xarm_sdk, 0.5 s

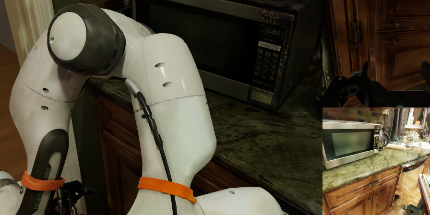R 299 283 -109, 72 -55 -42, -33 26 -91, 80. Camera -357 15 671, 81 10 -57, 12 -99 0
arm.set_servo_cartesian([298.7, 282.5, -109.0, -115.0, 0.0, -127.7])
arm.set_gripper_position(768)

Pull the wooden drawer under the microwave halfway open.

finish()
